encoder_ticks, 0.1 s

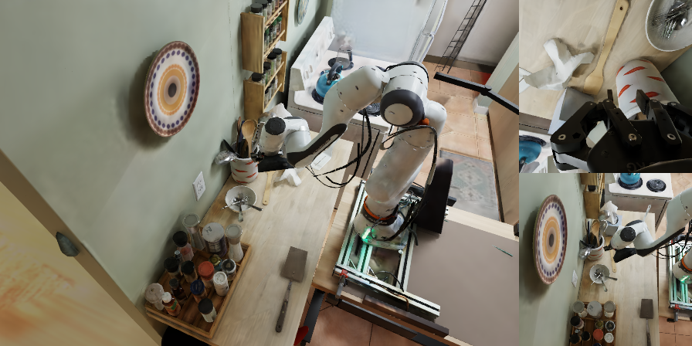R joints -23 -3 23 -145 -40 153 89, 503 -34 190, 23 -31 -92, 83 56 2, 42. Camera 134 843 1193, 27 -60 -75, -91 -42 0
1783,2014,2311,394,1596,3784,3061,42

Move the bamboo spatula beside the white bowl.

1764,2148,2291,428,1809,3791,2981,42
